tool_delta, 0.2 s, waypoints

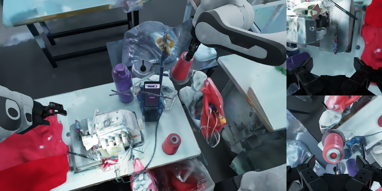R 204 669 588, -10 99 5, -40 1 -92, 85. L -364 797 335, 37 92 14, -86 39 -32, 85. Camera 1048, 0 87 49, 100 0 0

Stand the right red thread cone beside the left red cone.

R498499502500500501500 L500500500500500500501
